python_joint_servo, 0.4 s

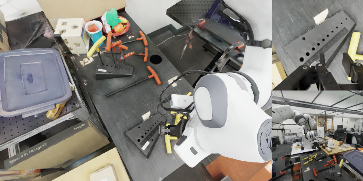R joints -8 63 32 -87 -68 122 10, 642 136 138, 7 -39 -92, -72 61 -32, 33. Camera 808 145 706, -30 -33 -89, -74 67 0
arm.servo_j([-0.134, 1.102, 0.555, -1.521, -1.187, 2.122, 0.177])
arm.gripper.move(0.033)

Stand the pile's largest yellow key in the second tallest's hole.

arm.servo_j([-0.138, 1.309, 0.691, -1.250, -1.011, 2.117, -0.131])
